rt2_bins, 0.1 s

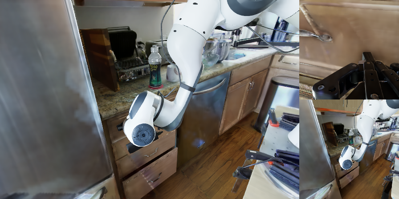R 661 273 -101, 77 -44 -46, 41 89 -17, 0. Camera 152 650 340, 61 -65 -46, -74 -67 -4

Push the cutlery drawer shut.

0 130 128 128 128 128 128 253
